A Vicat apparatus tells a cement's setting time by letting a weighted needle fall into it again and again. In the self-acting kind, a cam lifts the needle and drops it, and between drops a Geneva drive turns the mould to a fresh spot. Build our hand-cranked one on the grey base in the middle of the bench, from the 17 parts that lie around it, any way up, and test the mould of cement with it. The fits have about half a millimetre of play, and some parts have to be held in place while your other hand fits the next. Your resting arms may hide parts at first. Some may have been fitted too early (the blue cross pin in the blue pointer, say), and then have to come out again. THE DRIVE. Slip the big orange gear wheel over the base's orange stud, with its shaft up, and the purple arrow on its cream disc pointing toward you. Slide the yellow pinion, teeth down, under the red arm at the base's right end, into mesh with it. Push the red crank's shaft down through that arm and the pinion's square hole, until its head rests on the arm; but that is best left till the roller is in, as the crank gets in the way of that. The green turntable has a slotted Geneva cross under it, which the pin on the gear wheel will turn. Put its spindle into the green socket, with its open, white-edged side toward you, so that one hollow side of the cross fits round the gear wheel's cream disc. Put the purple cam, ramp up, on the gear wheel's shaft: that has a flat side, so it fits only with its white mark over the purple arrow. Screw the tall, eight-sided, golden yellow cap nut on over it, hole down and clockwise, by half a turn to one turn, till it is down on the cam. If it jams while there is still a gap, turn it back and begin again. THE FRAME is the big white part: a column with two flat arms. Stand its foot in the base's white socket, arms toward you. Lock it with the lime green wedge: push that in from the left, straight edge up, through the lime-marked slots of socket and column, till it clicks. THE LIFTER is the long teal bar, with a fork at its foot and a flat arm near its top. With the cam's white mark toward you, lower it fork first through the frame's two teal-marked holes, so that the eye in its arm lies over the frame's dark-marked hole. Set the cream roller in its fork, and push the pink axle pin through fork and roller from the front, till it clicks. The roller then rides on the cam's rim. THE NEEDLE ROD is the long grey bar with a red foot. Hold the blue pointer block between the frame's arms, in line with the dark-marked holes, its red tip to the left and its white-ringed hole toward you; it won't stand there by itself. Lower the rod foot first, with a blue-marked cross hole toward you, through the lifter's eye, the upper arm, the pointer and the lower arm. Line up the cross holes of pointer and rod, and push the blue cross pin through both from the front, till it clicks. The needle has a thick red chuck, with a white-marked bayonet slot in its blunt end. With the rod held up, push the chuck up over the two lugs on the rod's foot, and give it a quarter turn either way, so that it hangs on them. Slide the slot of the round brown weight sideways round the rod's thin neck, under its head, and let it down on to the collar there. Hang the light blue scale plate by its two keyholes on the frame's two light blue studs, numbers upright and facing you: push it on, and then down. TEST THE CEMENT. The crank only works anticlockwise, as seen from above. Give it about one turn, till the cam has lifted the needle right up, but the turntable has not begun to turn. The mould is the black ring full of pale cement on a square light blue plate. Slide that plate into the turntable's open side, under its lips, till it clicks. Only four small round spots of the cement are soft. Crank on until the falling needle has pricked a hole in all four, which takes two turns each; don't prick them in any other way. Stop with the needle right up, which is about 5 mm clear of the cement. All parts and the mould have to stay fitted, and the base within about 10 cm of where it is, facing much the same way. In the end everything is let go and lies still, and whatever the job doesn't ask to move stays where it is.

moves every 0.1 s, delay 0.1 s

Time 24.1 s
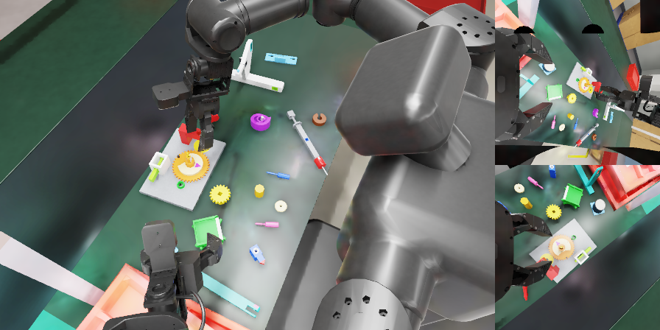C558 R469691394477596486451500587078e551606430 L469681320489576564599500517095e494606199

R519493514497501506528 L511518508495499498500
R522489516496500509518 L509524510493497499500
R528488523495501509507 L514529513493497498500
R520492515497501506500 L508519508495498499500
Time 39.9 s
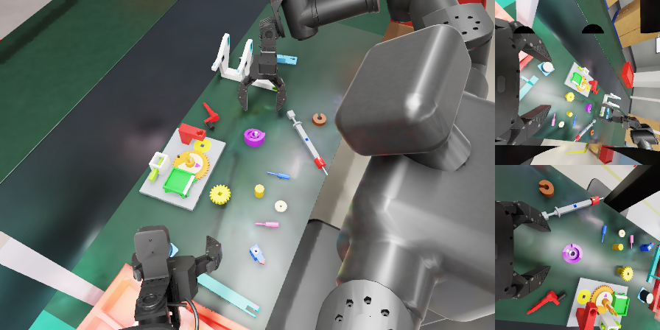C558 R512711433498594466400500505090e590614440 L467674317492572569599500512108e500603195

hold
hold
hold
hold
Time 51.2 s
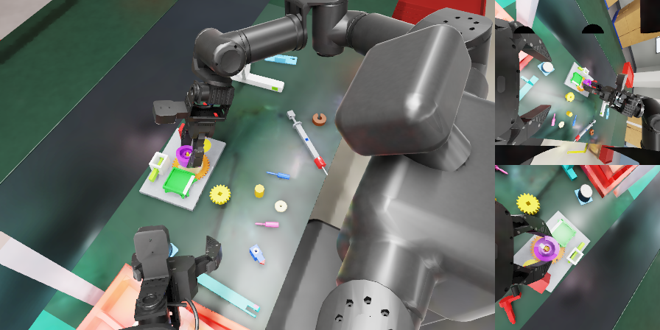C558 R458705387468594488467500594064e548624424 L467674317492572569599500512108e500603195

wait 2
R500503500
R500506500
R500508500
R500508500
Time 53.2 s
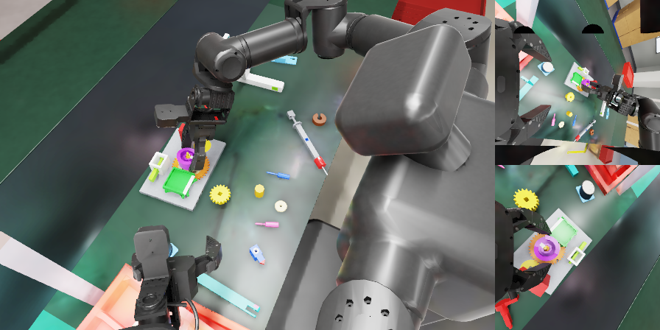C558 R458709387468594488467501594078e548625424 L467674317492572569599500512108e500603195

hold
R502495500
R504490501
R506480504
R507473506
R503481505
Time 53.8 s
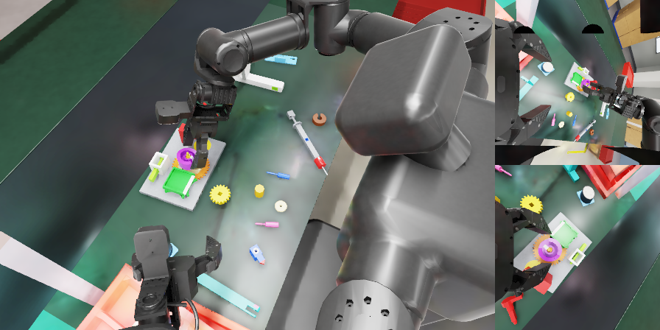C558 R461702387468594488466501594078e549624425 L467674317492572569599500512108e500603195

R500493503
R501500502
R501500502
R501500502
R501500502
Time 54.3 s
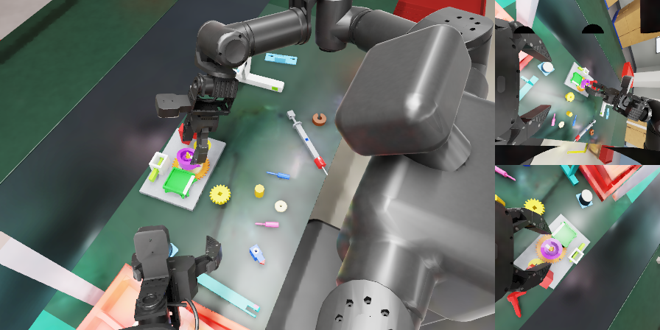C558 R461700387468594488466500594078e550622426 L467674317492572569599500512108e500603195

hold
hold
hold
hold
R509497496502493499472
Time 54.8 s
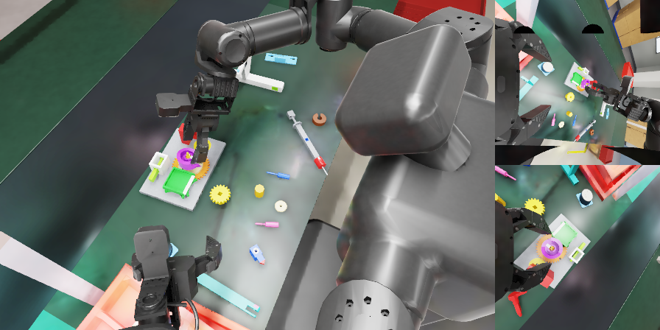C558 R461700388468594488466500594078e550622426 L467674317492572569599500512108e500603195

R517494492503485498472
R518491492504482499477
R518491494505483499491
R519492494505482498500e501476507
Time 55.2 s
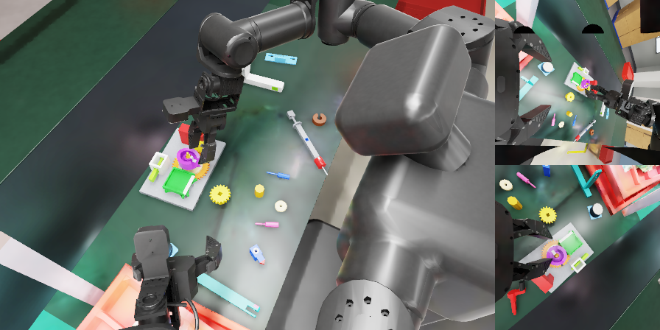C558 R468698384473595485448499585052e551618428 L467674317492572569599500512108e500603195

R518491493505482499500e501474507
R518490495506482499500
R519492494505482499500
R518493494505482499500
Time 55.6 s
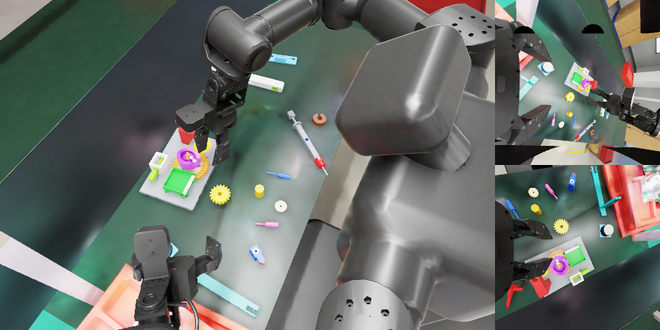C558 R477694380480597484425495566051e552609431 L467674317492572569599500512108e500603195

R519494494505482499500
R519495492505482499500
R519497493505482499500
R519500493505482499500
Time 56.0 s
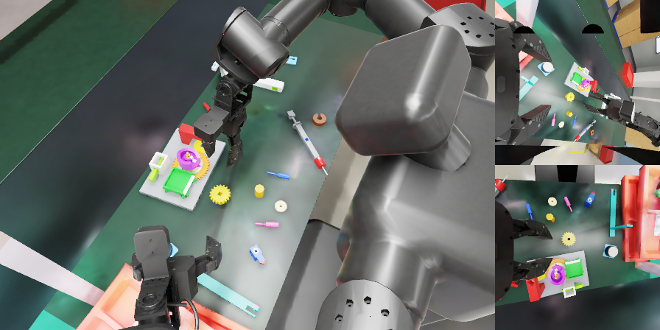C558 R484693377485598486412494547051e553603432 L467674317492572569599500512108e500603195

R519502494505482498500
R520505493505482498500
R519506493505482499500
R520508491504482498500
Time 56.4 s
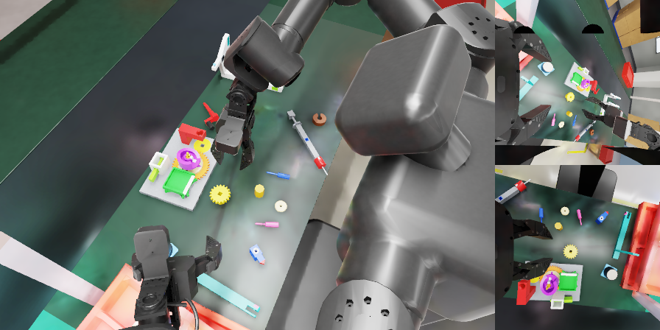C558 R493694374491599489402494519051e553597432 L467674317492572569599500512108e500603195

R520508492504482498500
R520509492505482498500
R520509492505482498500
R520509491505481498500
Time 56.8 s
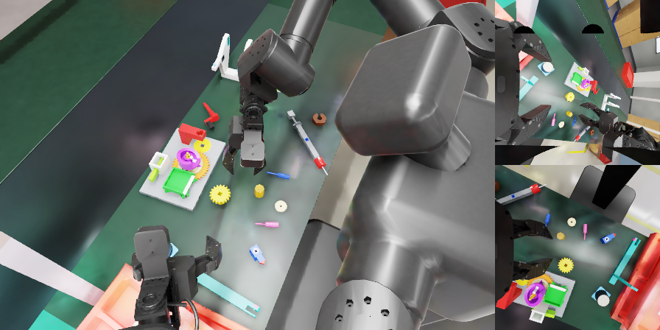C558 R501697370496600493400496493051e552593431 L467674317492572569599500512108e500603195

R520509492504481498500
R518510493504483498500
R515510495504487499500
R511507496503490499500
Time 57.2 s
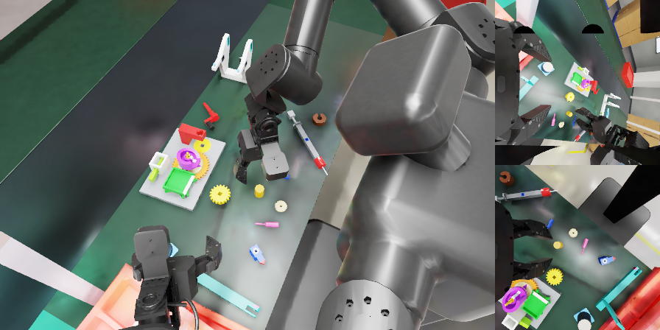C558 R508701367499600499404499470051e549590429 L467674317492572569599500512108e500603195

R506508498501495499500
R501509500e498508500
R500510500e498510500
R501509499
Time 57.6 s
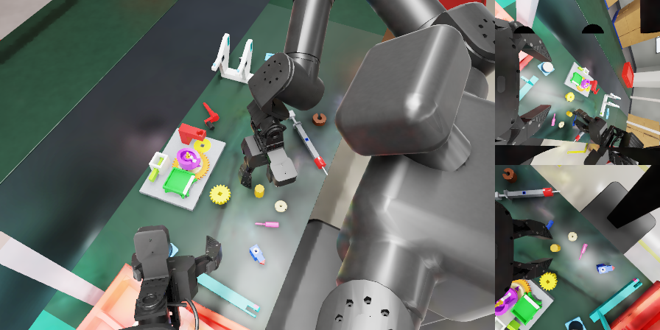C558 R510704367501600499406500466051e547591428 L467674317492572569599500512108e500603195

R500508500500499500500
R501508500
R501508500
R500505499
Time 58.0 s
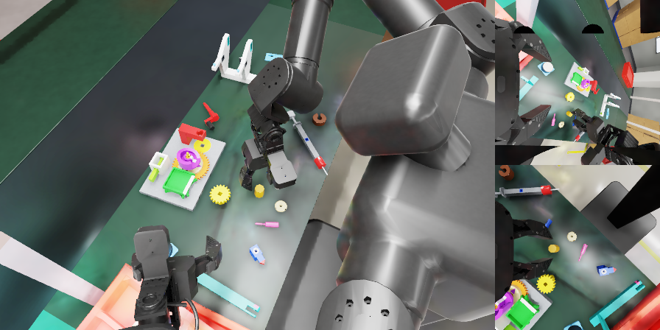C558 R510706367501600499406500466051e547593428 L467674317492572569599500512108e500603195

R500502499
hold
hold
R499508500501499501500
R499514500
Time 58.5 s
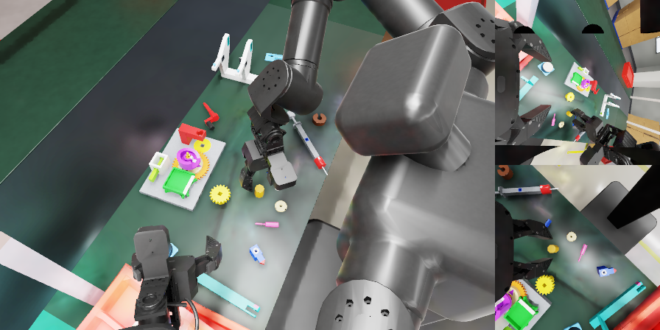C558 R510708366500600500406500465051e546594427 L467674317492572569599500512108e500603195

R501514500
R501511500
R500510500
R501509500
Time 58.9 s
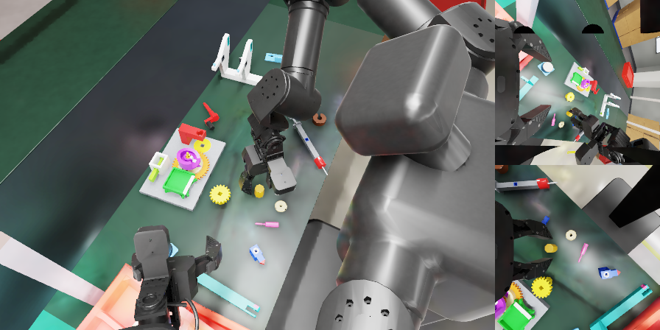C558 R510713367500600500406500465051e544596426 L467674317492572569599500512108e500603195

R500509500
R500506500
R501506500
R500507499
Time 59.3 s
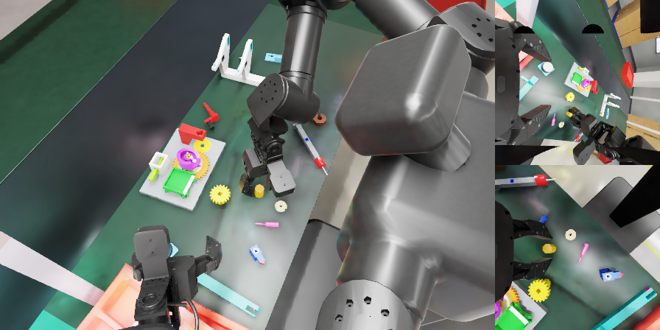C558 R510715367500600500406500465051e544598426 L467674317492572569599500512108e500603195

R500506499
R500503500
hold
hold
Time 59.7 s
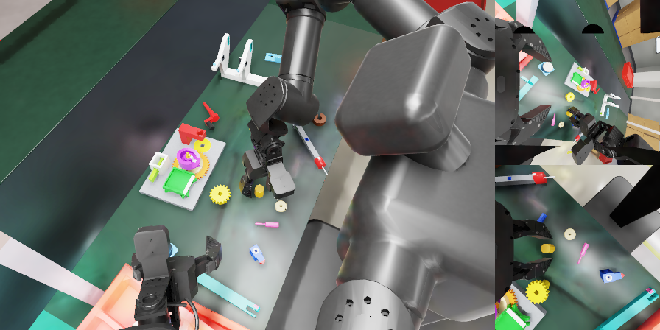C558 R510716366500600500406500465051e543599426 L467674317492572569599500512108e500603195

hold
R500501500500499500460
R500501500500499500460
R500500500500499500460
R500500500500500500475
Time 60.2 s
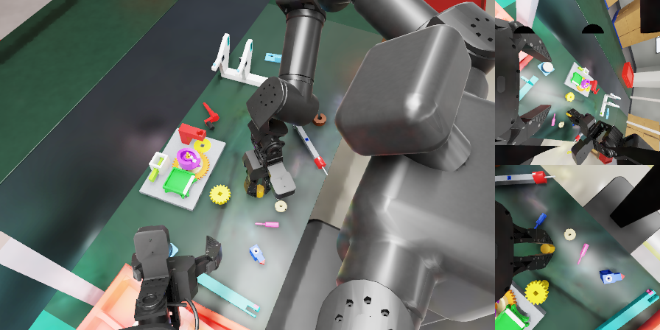C558 R510717366500600500407500464025e543599426 L467674317492572569599500512108e500603195

R500500500500500500475
R500500500500500500475
R500490500
R500480500
R498474500
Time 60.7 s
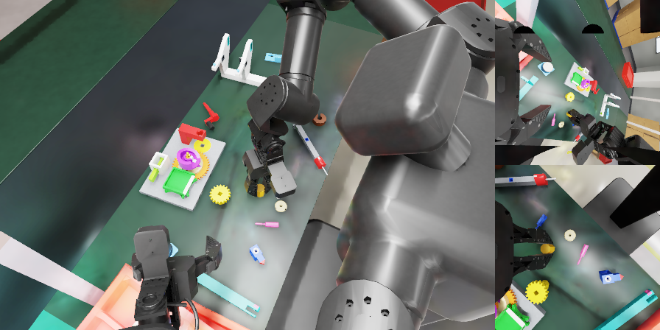C558 R511713366501600500407501464025e544597426 L467674317492572569599500512108e500603195

R498474500
R498484500
R498494501
hold
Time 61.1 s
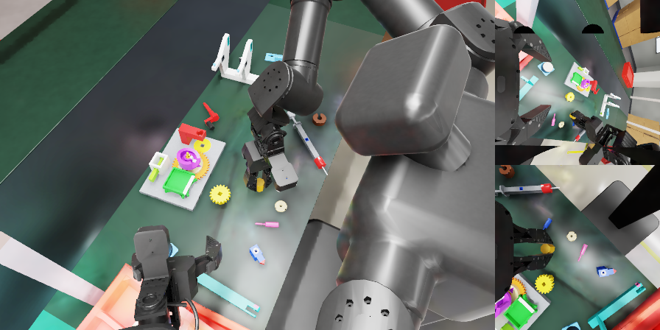C558 R510707366500600500407500464025e546592427 L467674317492572569599500512108e500603195

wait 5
R487495505500492500490
R474490511500484500490
R475492513501490502490
R476493513501490501490
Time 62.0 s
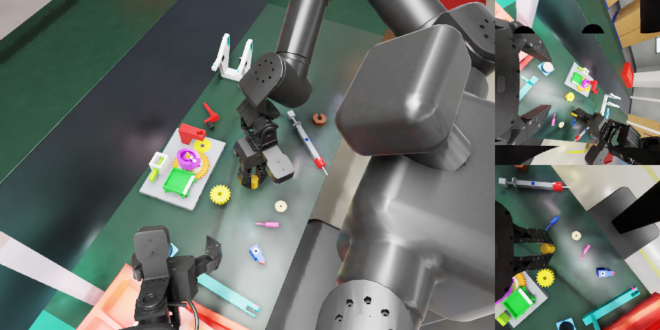C558 R505704368500600499412500453025e546589427 L467674317492572569599500512108e500603195

R473491512500483500490
R476492512501490502490
R477493512501490501490
R473491511501484500490
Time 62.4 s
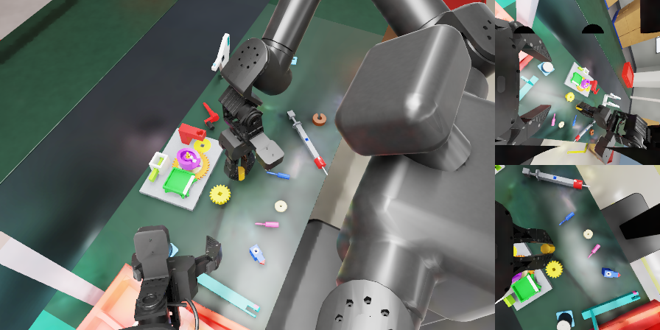C558 R496701372501600499424500435025e546586426 L467674317492572569599500512108e500603195

R476493511501490501490e496502498
R476492510501489501490e495505497
R473491510500484500490
R476493509500490501490
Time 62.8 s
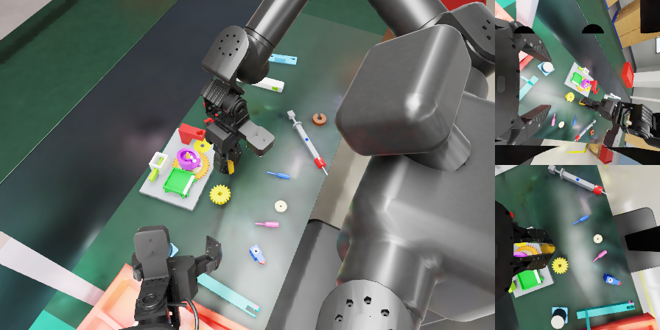C558 R487698376501600500436500423025e544586424 L467674317492572569599500512108e500603195

R476493509500489501490
R473491511500483500490
R477493508501490501490
R476493508501490501490
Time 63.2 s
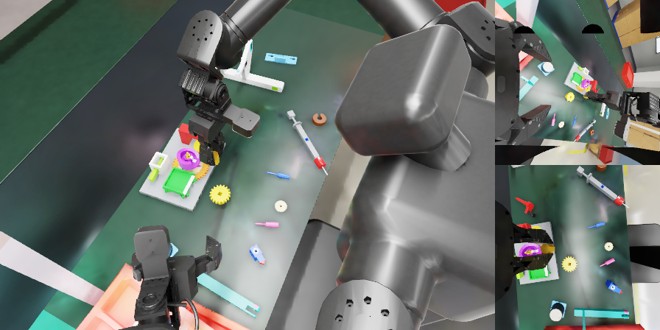C558 R476694381500600500452500412025e538587419 L467674317492572569599500512108e500603195

R473492510500484500490
R476493508500490501490e486510487
R479495507500491501490e486513487
R480495506499488500490
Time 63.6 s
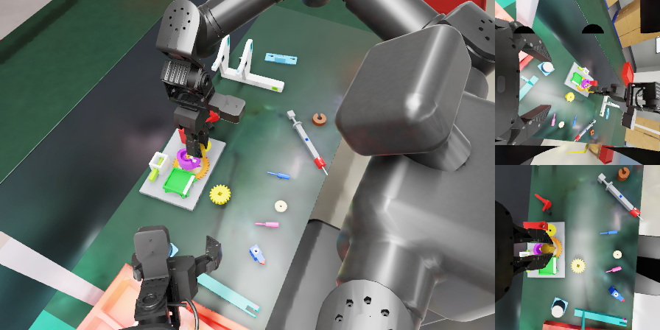C558 R469691385500600500469500405025e531590413 L467674317492572569599500512108e500603195

R477493506500489501490
R486497503500494501490
R489499502500491501490
R489500503500487500490
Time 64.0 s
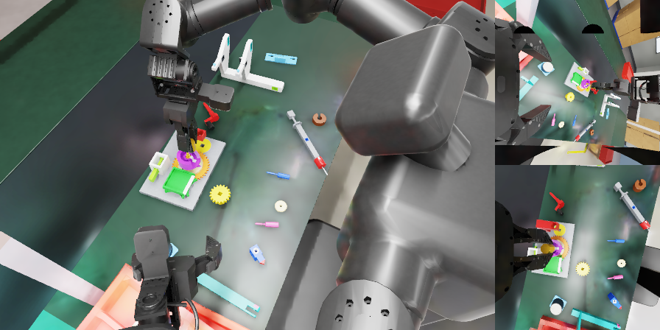C558 R463689388499600500483500401025e525594405 L467674317492572569599500512108e500603195

R488499500500489500490
R493503498500487500490
R497506498500483500490
R498506494499482500490
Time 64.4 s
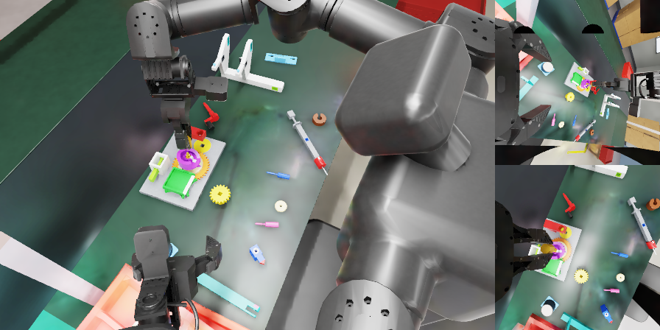C558 R460690389500600500501500400025e521596397 L467674317492572569599500512108e500603195

R499506493499481500490
R499506496500480500490
R499506498501480500490
R501504499501488500490
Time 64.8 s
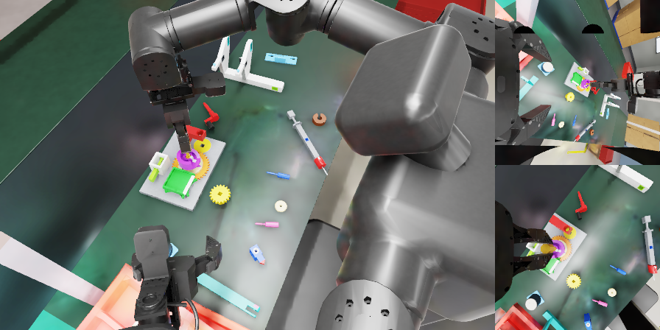C558 R459693388500600499531499405025e519595394 L467674317492572569599500512108e500603195

R501501499501496500490
hold
hold
hold
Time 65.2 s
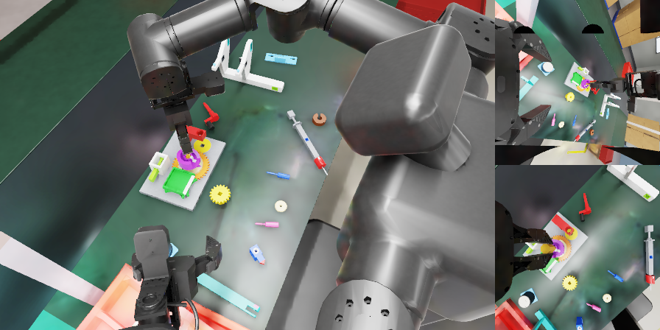C558 R459693388500600500535500406025e520594394 L467674317492572569599500512108e500603195

hold
R499503500
R498505499499500501490
R499506498
R501505499
R500505499
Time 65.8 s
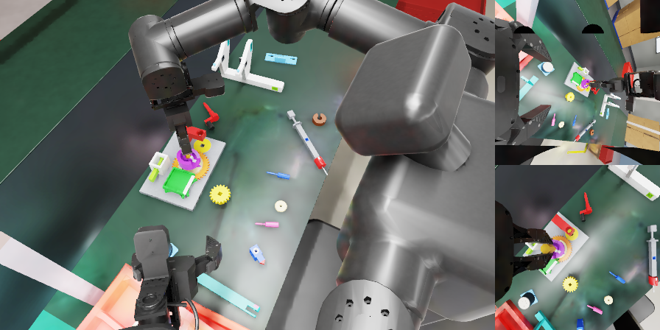C558 R459695388499600500535500406025e520595395 L467674317492572569599500512108e500603195

R500505499
R501503500
hold
hold
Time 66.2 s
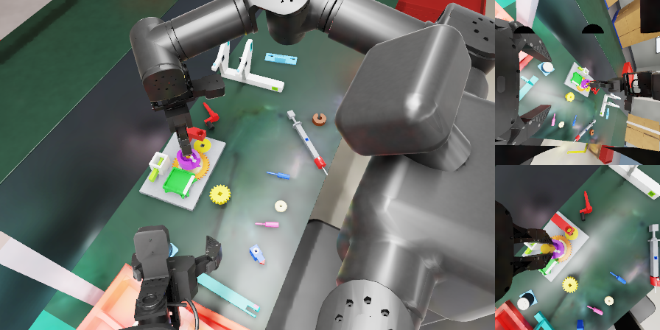C558 R459696388499600499535500406025e520595395 L467674317492572569599500512108e500603195

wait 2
R500502499
R500504499
R500505499
R500505500
R500503500
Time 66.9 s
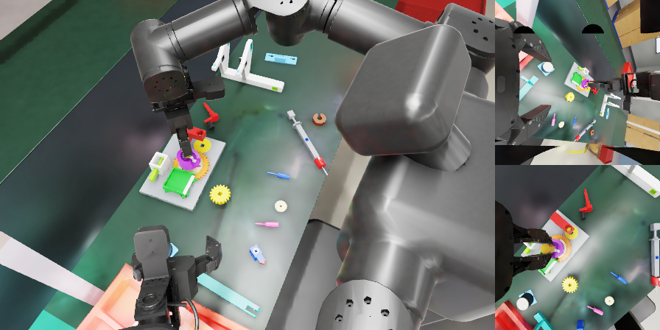C558 R459697388499600499534499406025e520596395 L467674317492572569599500512108e500603195

hold
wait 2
R499501500
R500502500
R500502500
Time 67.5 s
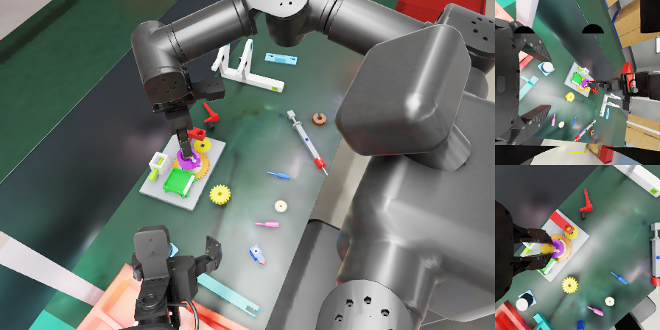C558 R459698388499600499534499406025e519596395 L467674317492572569599500512108e500603195

hold
hold
hold
R500501500
R500502500
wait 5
R500502500500508500490
R500502500500516500490
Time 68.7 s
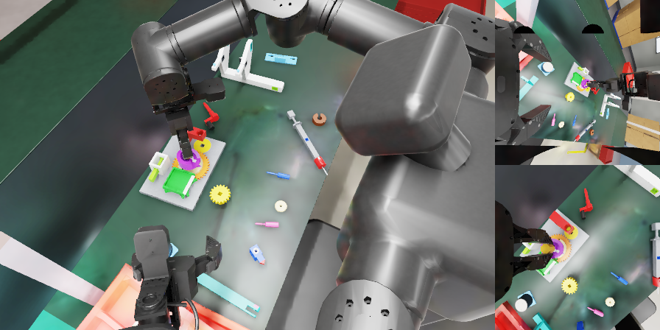C558 R459698388499600499530500405025e519598394 L467674317492572569599500512108e500603195

R500502500500519500490
R500502500500519500490
R500502500499520500490
R500502500498520500490
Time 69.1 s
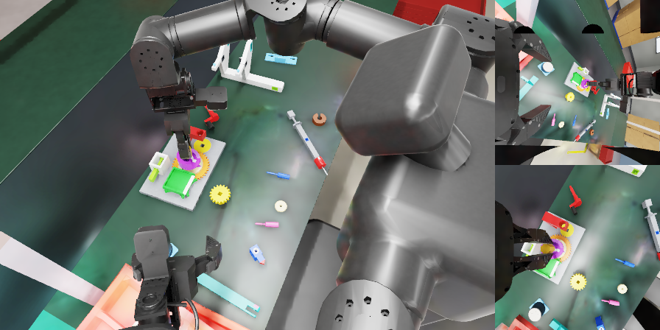C558 R459698388499600501507501400025e520601395 L467674317492572569599500512108e500603195

R500502501498520500490
R500502501499520500490
R500502501499520500490
R500502500499519500490
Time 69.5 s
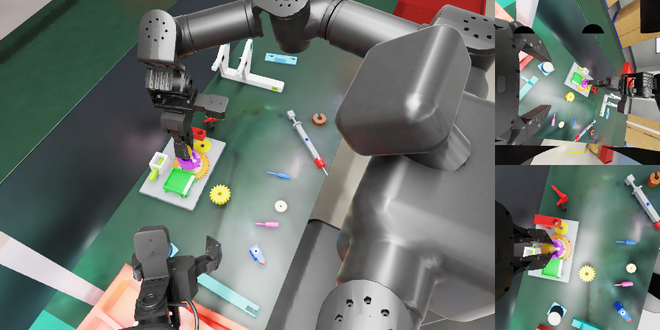C558 R459698388499600500478500402025e524605403 L467674317492572569599500512108e500603195

R501502500500519500490
R501502500500520500490
R501502500499519501490
R501502500499519501490
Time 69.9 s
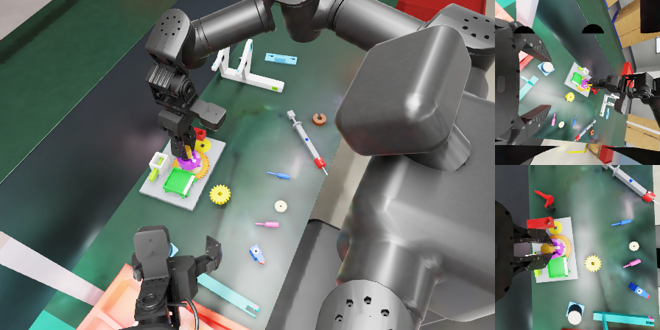C558 R459698388499600500448500414025e530606412 L467674317492572569599500512108e500603195

R501502500500519500490
R501502500500519500490
R501502499500519500490
R501502499499519500490
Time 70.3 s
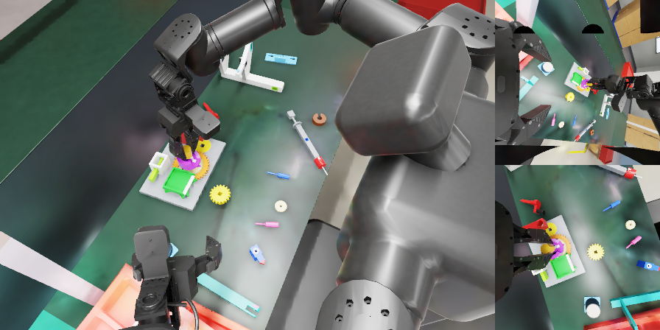C558 R459699388499600501426500433025e534605417 L467674317492572569599500512108e500603195

R500502500499519500490
R500502499499519501490
R501502499500519501490e507509506
R501502499500518500490e506510504
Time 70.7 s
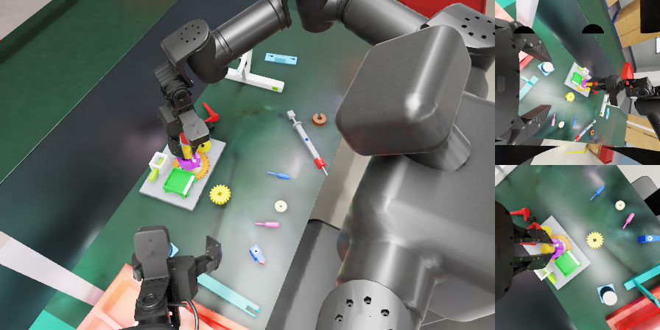C558 R459699388500600501412500453025e537606419 L467674317492572569599500512108e500603195

R500502499499518500490
R500502499499519501490
R500502499500519501490
R500502499500519500490
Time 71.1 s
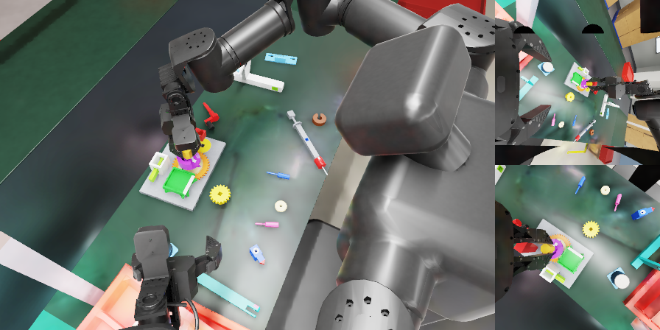C558 R459699387500600501402500479025e538609420 L467674317492572569599500512108e500603195

R500502499500519500490
R500502499500518501490
R500502499500518501490
R500502499500519500490
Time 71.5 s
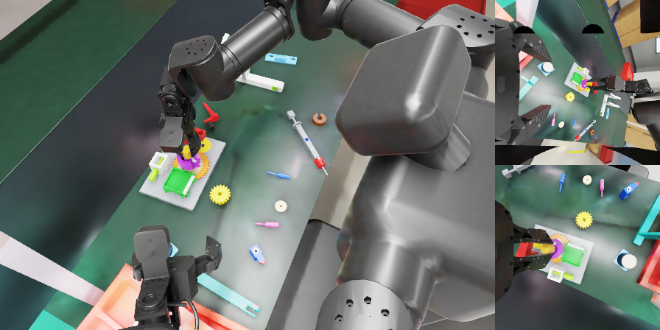C558 R460699387500600501400500508025e537610419 L467674317492572569599500512108e500603195

R500502499500519500490
R499502499499519500490
R499502499499519500490
R500502499500519501490
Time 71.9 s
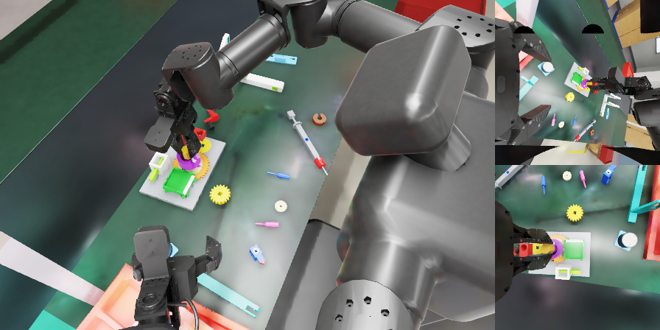C558 R460699387501600501408500539025e534613415 L467674317492572569599500512108e500603195

R500502499500519501490
R499502499500518500490
R499502499500519500490
R499502499500519500490
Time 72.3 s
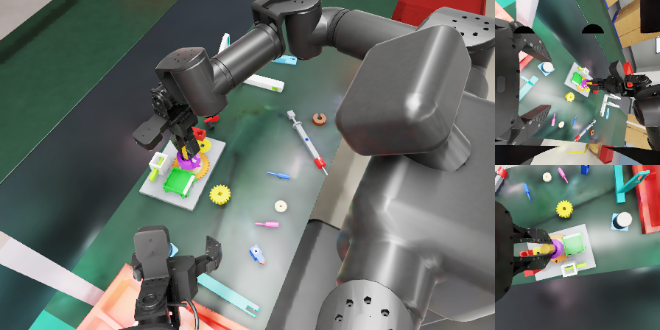C558 R460699387501600501422500563025e531617411 L467674317492572569599500512108e500603195

R499502499499511500490
R499502499499503500490
hold
hold
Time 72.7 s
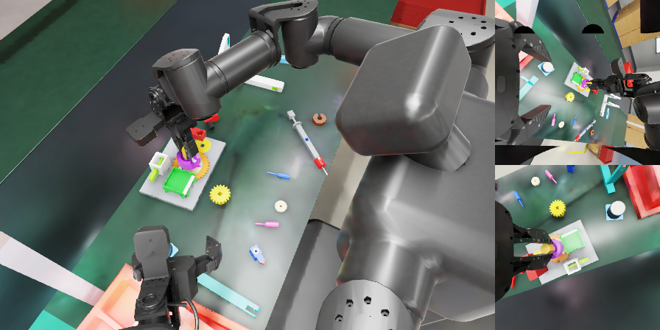C558 R459699387501600500429500570025e530619408 L467674317492572569599500512108e500603195

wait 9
R499502500500507501490
R499502499500514501490
R499502499500517500490
R500499501500520499490e486468490
R500499501500522500490e487476488
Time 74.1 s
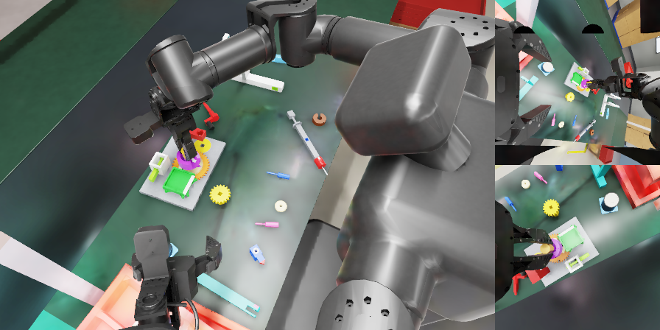C558 R459700387500600500441500581025e527616406 L467674317492572569599500512108e500603195

R500499501500523500490e490485488
R500499501500523499490e492494488
R499499501500522499490
R500499500500519500490
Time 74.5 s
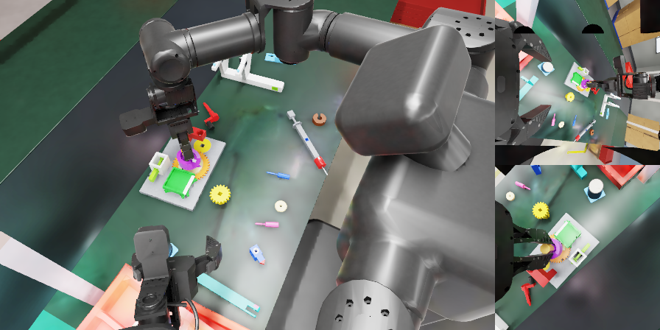C558 R459700387501600501466499594025e524611402 L467674317492572569599500512108e500603195

R500500499499518500490
R499500499498519500490
R499500499499519500490e505503508
R500501500499511500490e504498508
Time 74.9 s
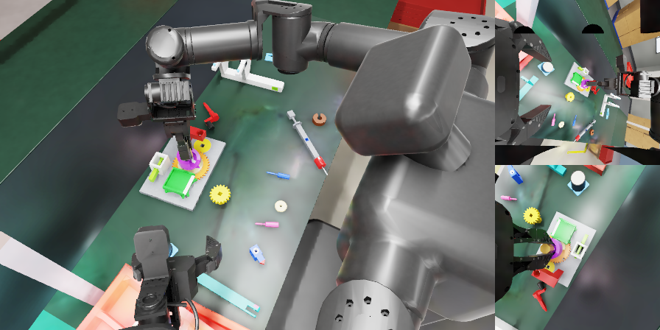C558 R459700386501600500497500600025e524615400 L467674317492572569599500512108e500603195

R501501502
hold
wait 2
R500500500500508500490
R500500500500516500490
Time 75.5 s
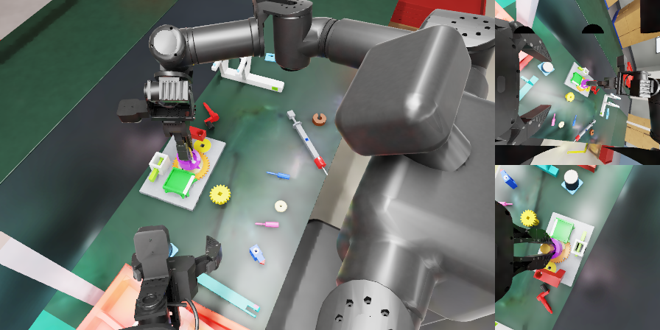C558 R459700386501600501503499600025e525616403 L467674317492572569599500512108e500603195

R501502501499518500490
R501501501499518500490
R500501500500519500490
R500501500500519500490e511502514
